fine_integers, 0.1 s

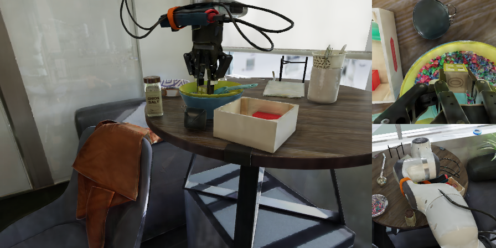R 569 -297 78, -6 2 -100, 12 99 1, 30. Camera 76 -607 215, 74 57 -37, 59 -80 -5
56948,-29747,7799,-1899,-30765,-217,2965

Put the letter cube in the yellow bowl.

56645,-29533,6907,-1920,-31067,-77,38
